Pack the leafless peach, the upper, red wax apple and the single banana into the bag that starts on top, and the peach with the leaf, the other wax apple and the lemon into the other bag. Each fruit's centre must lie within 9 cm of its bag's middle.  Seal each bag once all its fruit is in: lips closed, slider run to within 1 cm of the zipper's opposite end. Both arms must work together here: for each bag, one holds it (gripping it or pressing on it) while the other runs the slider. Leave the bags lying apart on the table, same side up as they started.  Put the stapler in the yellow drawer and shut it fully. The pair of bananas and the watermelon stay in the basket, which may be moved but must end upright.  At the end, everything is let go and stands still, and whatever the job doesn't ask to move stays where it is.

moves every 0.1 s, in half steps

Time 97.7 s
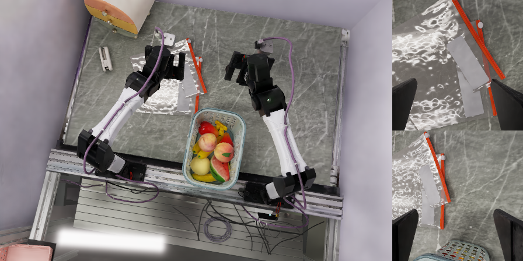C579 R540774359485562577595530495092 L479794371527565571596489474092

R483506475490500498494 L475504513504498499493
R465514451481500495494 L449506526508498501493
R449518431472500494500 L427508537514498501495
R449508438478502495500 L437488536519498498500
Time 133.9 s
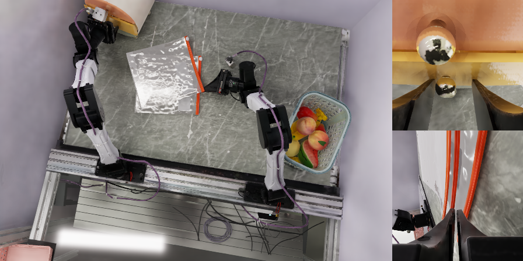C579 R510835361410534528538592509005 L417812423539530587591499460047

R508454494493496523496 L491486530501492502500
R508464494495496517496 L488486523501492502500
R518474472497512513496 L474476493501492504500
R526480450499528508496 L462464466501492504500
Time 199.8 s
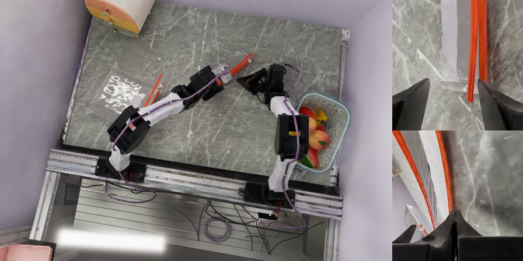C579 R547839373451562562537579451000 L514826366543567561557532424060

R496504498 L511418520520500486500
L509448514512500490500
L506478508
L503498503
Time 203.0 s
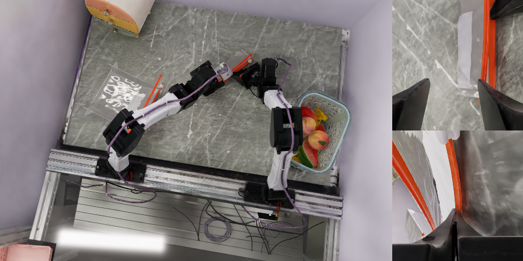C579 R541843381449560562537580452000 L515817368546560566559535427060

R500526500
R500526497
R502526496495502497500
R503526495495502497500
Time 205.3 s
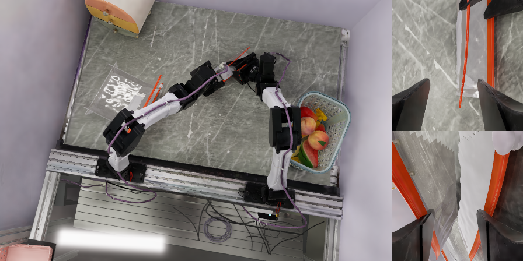C579 R538837386447555565534584457058 L515818368546560565558534426060

R501512492489506493514
R506522488488506492500
R506524485486506493500
R506524485488506492500
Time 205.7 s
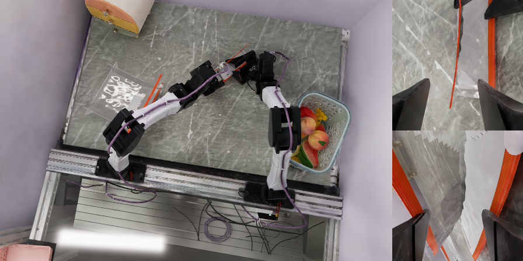C579 R537836386448555565534584457065 L515818369546560565558534426060

R506524485489506493500
R506524485489504493500
R506524485489504493500
R506524485489504493500
R506524485489504493500
R506524485489504493500
R506524485489504493500
R506524485489504493500
R506524485489504493500
R506524485489504493500
R506524485489504493500 L498516504501500502500
R506524485489504493500 L494532508504500505500
R506524485489504493500 L490544510507500505493
R506524485489504493500 L485552510506500508493
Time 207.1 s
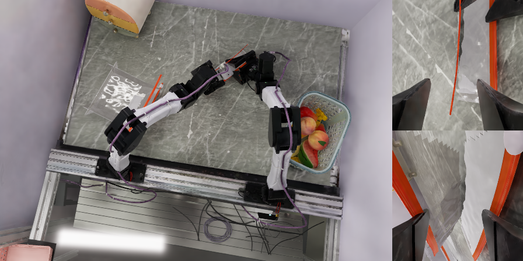C579 R537836386448555565534584456065 L516820370547559566557536427056

R506524485489504493500 L481554505505498509495
R506524485489504493500 L484542503504498507500
R506524485489504493500 L484536503504498505500
R506524485489504493500 L483532501504496505500
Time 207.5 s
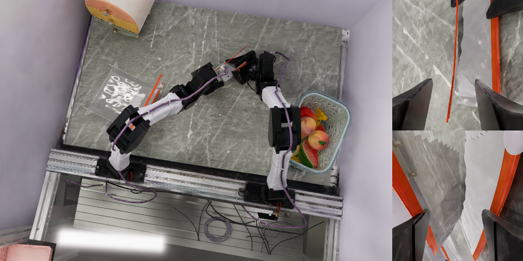C579 R537836386448555565534584456065 L516824371547558567556538427054

R506524485489504493500 L480536501504496507500
R506524485489504493500 L480540501502496509500
R506524485489504493500 L479542499502496509500
R506524485489504493500 L477538498501496507500
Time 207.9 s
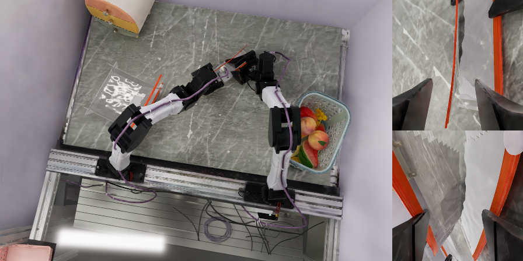C579 R537836386448555565534584456065 L515826372546557568556540428054

R506524485489504493500 L479532496501496507500
R506522485489504493500 L479526496499496506500
R506524485489504493500 L482522497499496506500
R506524485489504493500 L481524495499496506500
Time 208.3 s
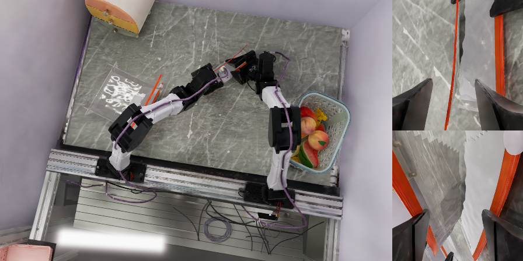C579 R537836386448555565534584456065 L515827372546557568556541428054

R506524485489504493500 L479524494499496506500
R506524485489504493500 L481524492498496507500
R506524485489504493500 L482522494498498507500
R506524485489504493500 L490510498
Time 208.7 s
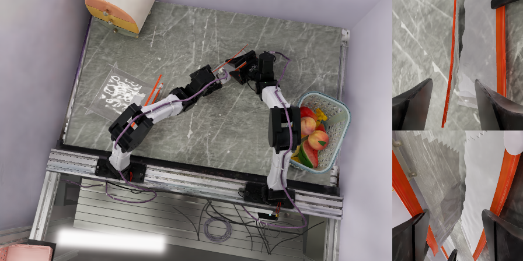C579 R537836386448555565534584456065 L513829372544558568556542428054

R506524485489504493500 L493506498
R506524485489504493500 L496504498
R506524485489504493500 L500500500
R506522485489504493500
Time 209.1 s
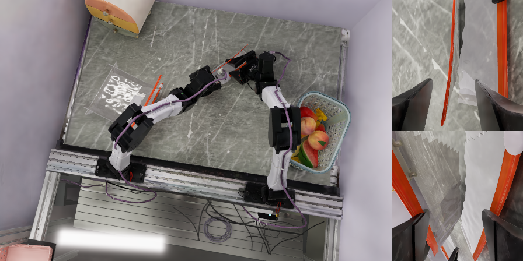C579 R537836386448555565534584456065 L512830372543559568556542428054

R506524485489504493500
R506524485489504493500
R506524485489504493500
R506524485489504493500
R506524485489504493500
R506524485489504493500
R506524485489504493500
R506524485489504493500 L503498500499500498491
R506524485489504493500 L503498500500500497491
R506524485489504493500 L503498500500500500482
R506524485489504493500 L503498500500500500482
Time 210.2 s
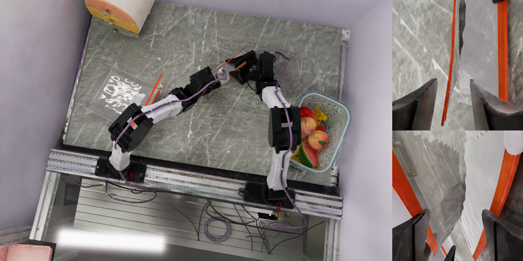C579 R537836386448555565534584456065 L512830372543559568556542429037

R506524485489504493500 L502498499500500500482
R506524485489504493500 L503498500502500499482
R506524485489504493500 L503498500500500500484
R506524485489504493500 L503498500500500500490
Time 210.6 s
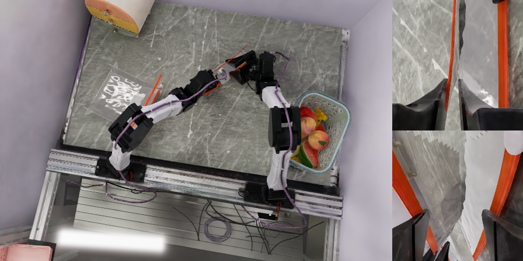C579 R537836386448555565534584456065 L512830372543559569556542429014

R506524485489504493500
R506524485489504493500
R506524485489504493500
R506524485489504493500
R506524485489504493500 L502498499500500500494
R506524485489504493500 L502498499500500500494
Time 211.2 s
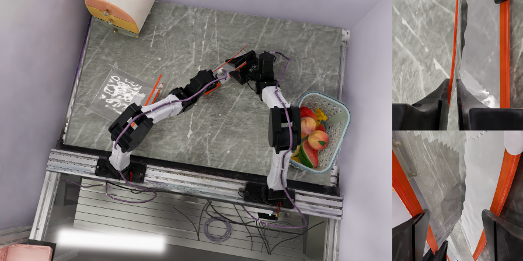C579 R537836386448555565534584456065 L512830372542558569556543429007

R506524485489504493500 L502498499500500500491
R506524485489504493500 L503502497499502498495
R506524485489504493500 L502502499
R506524485489504493500
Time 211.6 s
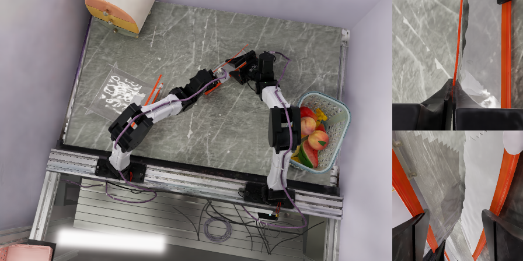C579 R537836386448555565534584456064 L512830372542558569557542430003

R506524485489504493500
R506522485489504493500
R506524485489504493500
R506524485489504493500
R506522485489504493500
R506524485489504493500
R506524485489504493500
R506522485489504493500
R506522485489504493500
R506522485489504493500
R506522485489504493500
R506522485489504493500
R505522483489504493500
R506522485489504493500
R506524485489504493500
R511510476489504493490
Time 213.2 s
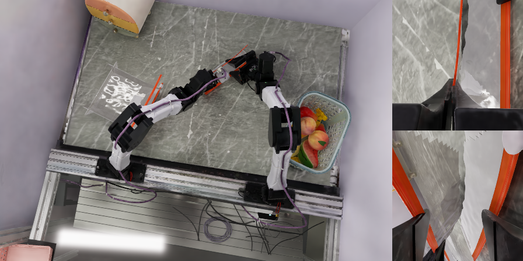C579 R537836386448555565534583456063 L512830372543558569557542429002

R518500465489504493490
R531484446489502493481
R544464428492500496486
R555450416495500497490
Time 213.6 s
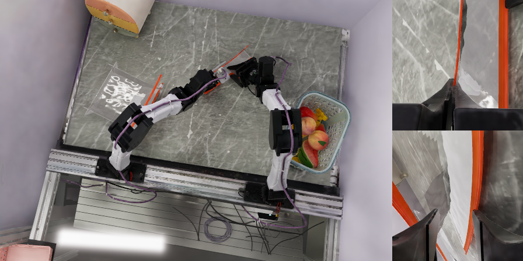C579 R539839379451562562536579450041 L512829372543558569555543429002

R560430422
R549422455510498502500
R529422482515496503500
R511426501519494505500 L482494507495504497499
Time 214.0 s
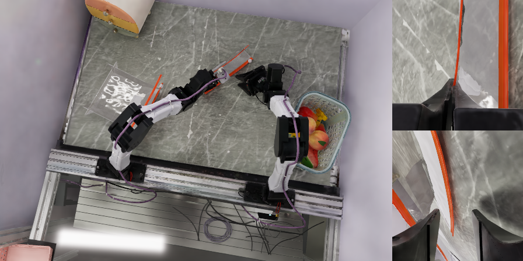C579 R547838372455567559536574444041 L512829373544558569555543429002

R501432502519494505500 L469484512491510495499
R499430506521494506500 L456476518488516494499
R499428506521494506500 L445466521486520493499
R501430507521494506500 L440458518485522494499
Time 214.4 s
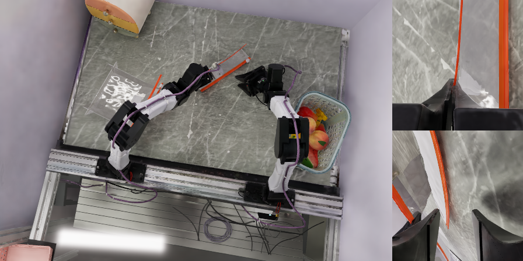C579 R547836371453565559536576445041 L507829376549560563553537424002

R500440510517496505500 L446454513485526494499
R499460508513496503500 L454448510485530491499
R502486506507500502500 L459442510485530491499
R480498501511510507500 L460436512487530490499
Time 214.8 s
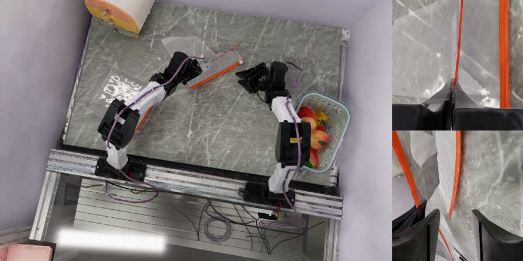C579 R546829372451560563536580452041 L499827380556564553546529416002

R456498497519520510500 L463432512488530489499
R438494494525530515508 L462430510487532487499
R421476505534534519508 L462430510487532487499
R426458519539536520509 L476440502491526489499
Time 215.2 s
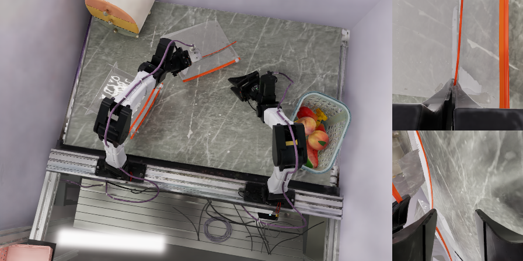C579 R537833366453553571529585456048 L492820385564564544539523411002

R443452528539538520500 L490460490494520492499
R461452532535538518500 L501482479492514496499
R478460531527532514500 L505484481495510497499
R483472524520528512500 L504482486497508497499
